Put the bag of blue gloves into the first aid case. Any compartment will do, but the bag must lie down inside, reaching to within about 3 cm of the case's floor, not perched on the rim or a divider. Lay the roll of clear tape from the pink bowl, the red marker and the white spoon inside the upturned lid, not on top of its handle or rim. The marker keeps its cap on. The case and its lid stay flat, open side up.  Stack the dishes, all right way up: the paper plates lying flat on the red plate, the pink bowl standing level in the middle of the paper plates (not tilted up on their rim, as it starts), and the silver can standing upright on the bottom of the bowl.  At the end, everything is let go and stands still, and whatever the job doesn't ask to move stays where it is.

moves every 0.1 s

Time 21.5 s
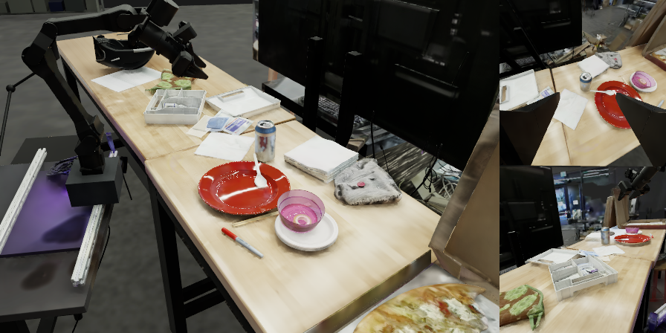C533 R473605538579559517520502402087

R503500499
R510501497
R521501493498500501500
R531502489
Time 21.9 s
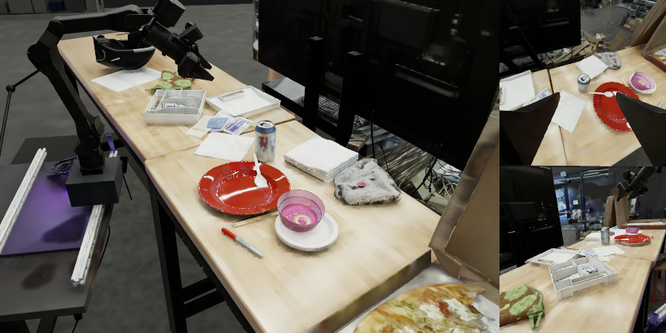C533 R478605536578560516519501402087

R541505484497501501500
R548509477497501502500
R553513470497500502500
R557520463497500502500
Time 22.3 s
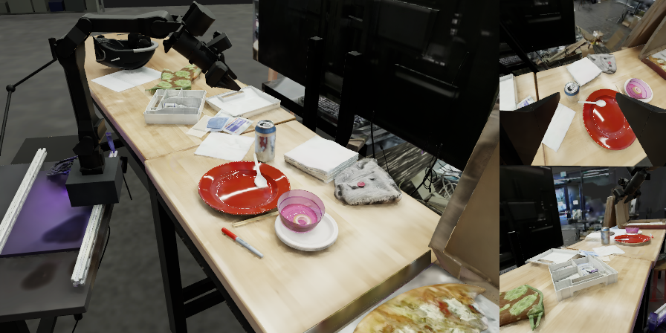C533 R498610526577563513519498402087

R558526457497501502500
R557532451497501502500
R553537446497500502500
R547542443
